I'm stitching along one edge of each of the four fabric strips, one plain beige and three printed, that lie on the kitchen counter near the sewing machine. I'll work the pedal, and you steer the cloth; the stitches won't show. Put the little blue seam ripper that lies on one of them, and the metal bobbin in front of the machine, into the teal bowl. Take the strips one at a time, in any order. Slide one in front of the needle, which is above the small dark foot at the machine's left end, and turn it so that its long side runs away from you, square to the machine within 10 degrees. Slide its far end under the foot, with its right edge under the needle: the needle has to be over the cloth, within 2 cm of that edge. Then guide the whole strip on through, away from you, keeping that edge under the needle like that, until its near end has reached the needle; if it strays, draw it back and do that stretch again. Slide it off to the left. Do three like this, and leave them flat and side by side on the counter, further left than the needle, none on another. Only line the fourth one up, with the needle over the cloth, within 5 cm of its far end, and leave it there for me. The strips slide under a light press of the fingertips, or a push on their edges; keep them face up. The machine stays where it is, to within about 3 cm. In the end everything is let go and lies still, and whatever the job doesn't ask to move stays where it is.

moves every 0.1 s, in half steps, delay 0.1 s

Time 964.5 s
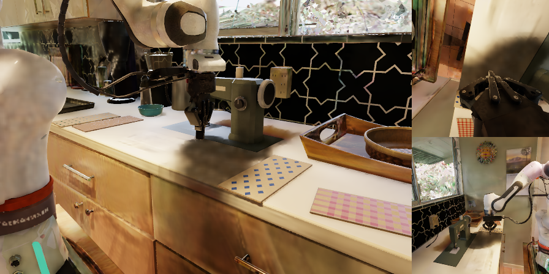C517 R498558442498600498541503591000e428432368

R553494448503500495500
R558494449503500495500
R568494441503500495500
R555496454
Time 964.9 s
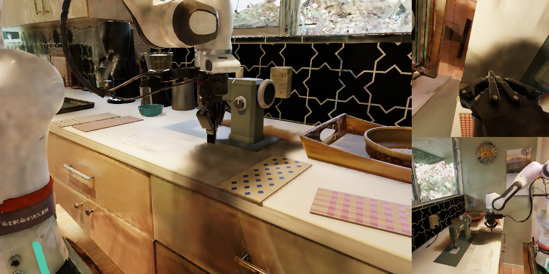C517 R506558434498600499541502591000e428432367

R560500450
R564502449
R574504442
R561504454
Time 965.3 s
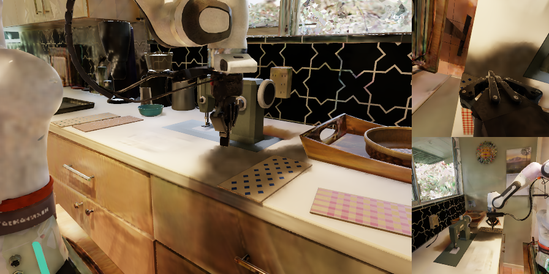C517 R514558426498600499542501591000e430432367

R563504453
R567506452501500496500
R570506447
R560506456
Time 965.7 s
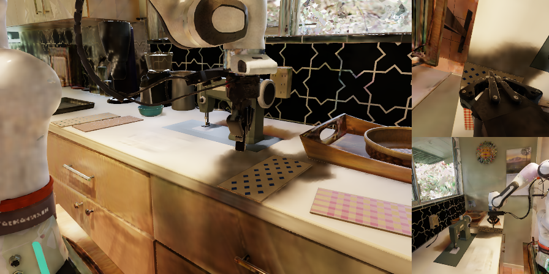C517 R523558418499600498541502591000e432433368

R551510463
R544514474
R539518478
R536518481
